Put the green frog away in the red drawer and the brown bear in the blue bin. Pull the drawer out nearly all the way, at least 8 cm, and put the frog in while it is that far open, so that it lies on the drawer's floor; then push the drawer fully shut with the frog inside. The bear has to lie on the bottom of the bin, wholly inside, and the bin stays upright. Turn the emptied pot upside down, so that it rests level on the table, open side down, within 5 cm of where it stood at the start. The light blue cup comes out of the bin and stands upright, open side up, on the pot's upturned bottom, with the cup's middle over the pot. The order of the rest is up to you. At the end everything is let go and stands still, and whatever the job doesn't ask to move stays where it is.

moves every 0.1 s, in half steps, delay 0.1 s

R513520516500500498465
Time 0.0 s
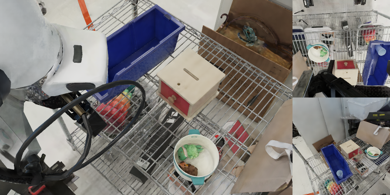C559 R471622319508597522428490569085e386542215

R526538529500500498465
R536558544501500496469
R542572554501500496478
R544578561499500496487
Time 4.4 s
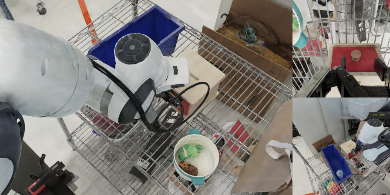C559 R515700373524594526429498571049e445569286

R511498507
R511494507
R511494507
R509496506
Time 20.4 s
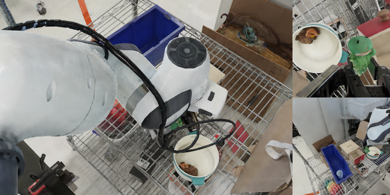C559 R525695353509599514467489594030e449564277

R479480565484460504490
R485486558484464504490
R488490557485466502490
R494494548487468503490
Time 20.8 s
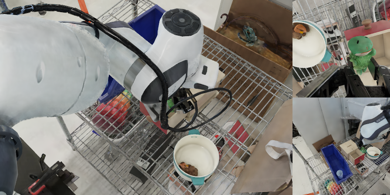C559 R518690362503600509450494587029e447565280

R497496543487470501490
R501496537489474501490
R505496530490478499490
R509498521492484500490
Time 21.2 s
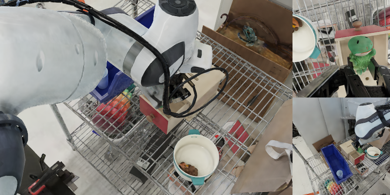C559 R515690368501600506440496580029e447568283

R512500518492484500490
R511504515492484500490
R510506517490482499490
R508506518490482499490
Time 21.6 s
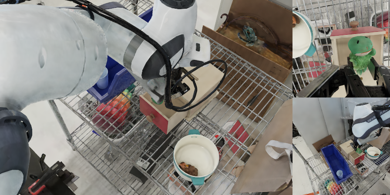C559 R514690371500600504436497577029e447569284

R508506518490484499490
R513504516492488498490
R516502508494490499490
R517500504494492499490
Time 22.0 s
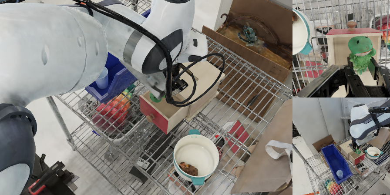C559 R512691373499600502433498574029e447571286

R518498501494494499490
R518496501494494499490
R518496501494494499490
R516498502496494499490
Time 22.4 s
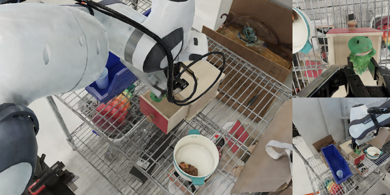C559 R513691373499600501432499573029e448572287

R512500501
R506502500
hold
hold
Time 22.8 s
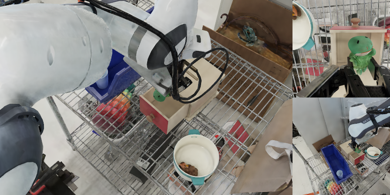C559 R515691373500600499430500572029e449573287

hold
R496498501
hold
hold
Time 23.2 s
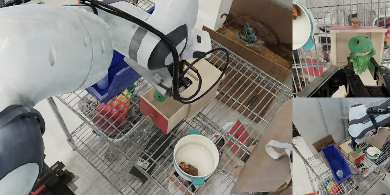C559 R515691373499600499430500571029e449574287

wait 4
R499512496
R499526496
R499544496
R499560496
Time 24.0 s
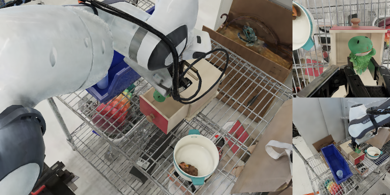C559 R515692373499600499430500572029e449574287

R502570500
R507574506
R509556506
R510550509
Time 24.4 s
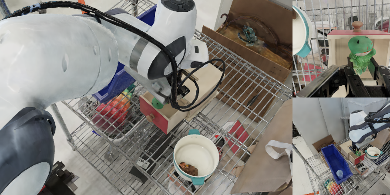C559 R514700372498600498430500572029e451578289

R512544511
R512542511
R512534511
R512532509
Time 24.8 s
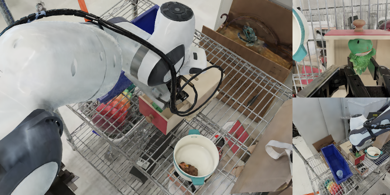C559 R514706372498600498430500571029e452581290

R512528509
R512528509
R512528509
R512528509
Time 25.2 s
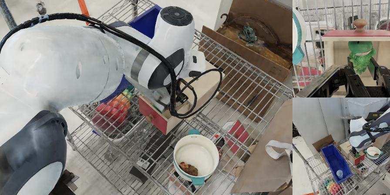C559 R514709372498600498430500572029e452583291

R512528509
R513524507
R513518507
R513512507
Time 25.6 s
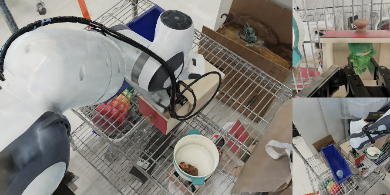C559 R514711372497600498430499572029e453584292

R513508507
R513508507
R511508505
R508508502
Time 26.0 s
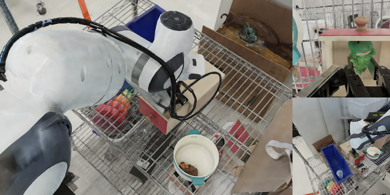C559 R514712373498600499430499572029e453585292

R506504501
hold
hold
R498498501500498498515
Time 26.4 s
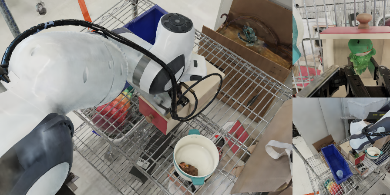C559 R515713373499600500430500572029e453586292

R496498501500498498515
R496498499500500500515
R497500495500500500508
R497500495
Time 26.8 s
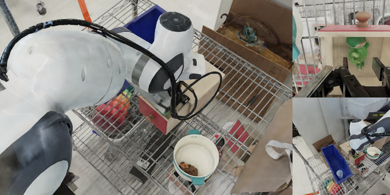C559 R515713374500600500430500571044e453586292

R497500495
R497500495
R495500497
R495500497
R497498497
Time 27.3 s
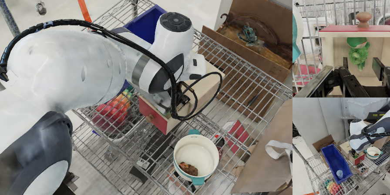C559 R516713374500600500430500571044e453586292

R497498497
R499496498
R499496498
R499496498
R499496498
R499496498
R499496498
R499496498
R498496500
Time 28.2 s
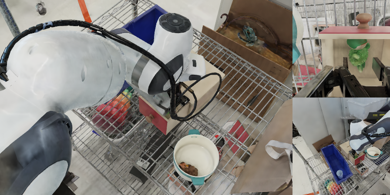C559 R515713373500600500430500571044e453586292

hold
hold
hold
hold
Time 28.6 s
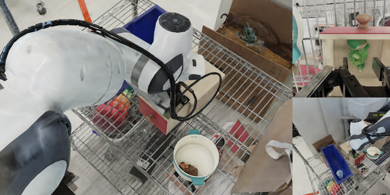C559 R515713373500600500430500571044e453584292

hold
R500478500
R498454500
R491414494
R483384487
R459392465497500503460
R440412445497500503460
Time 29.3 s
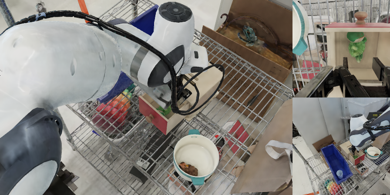C559 R516702374502600501430500571042e451579290

R427440436497500505460
R417470427497500505469
R415488429499502504479
R416498431501502502488
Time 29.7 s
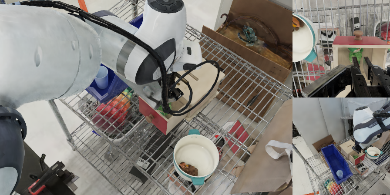C559 R508693365501600499429501571007e445567284

R425524440
R432544450
R443554463
R463570482
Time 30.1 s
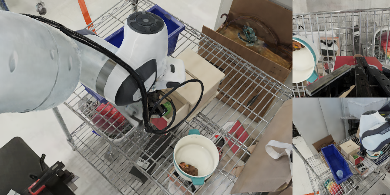C559 R499697355500600499429501570000e442561280

R481580501
R496582516
R517574537
R536560554
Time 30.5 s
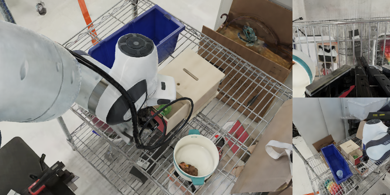C559 R495705351499600499429500570000e442562280

R559540575
R576524592
R582518593
R579516588
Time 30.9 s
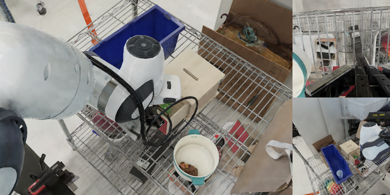C559 R500711357500600501429499571000e446569285

R570518582
R560520571
R551522560
R544522553
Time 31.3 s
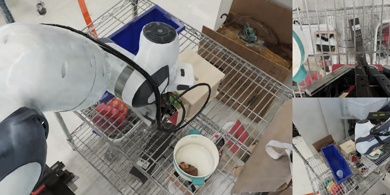C559 R508710366500600501430500571000e449575288

R538520547
R533518541
R530516537
R528516534
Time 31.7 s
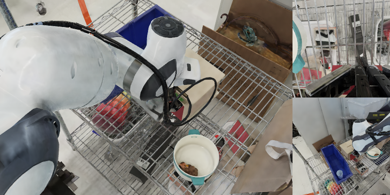C559 R512711370501600501430500572000e451580290

R527516534
R525516531
R522516528
R517516523
